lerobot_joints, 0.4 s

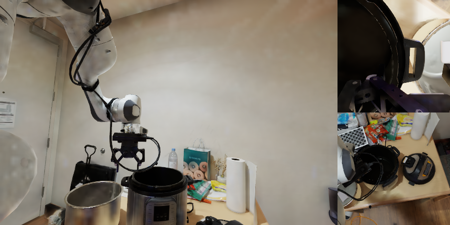R joints 10 1 2 -133 0 133 -20, 493 103 258, -3 0 -100, -53 85 1, 83. Camera -31 -299 487, 92 38 8, 37 -93 4
{"j1.pos": 9.9, "j2.pos": 0.7, "j3.pos": 1.9, "j4.pos": -132.5, "j5.pos": 0.4, "j6.pos": 132.5, "j7.pos": -19.9, "grip.pos": 94}

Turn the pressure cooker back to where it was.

{"j1.pos": 10.0, "j2.pos": 3.4, "j3.pos": 1.9, "j4.pos": -135.2, "j5.pos": -0.2, "j6.pos": 139.5, "j7.pos": -19.4, "grip.pos": 95}
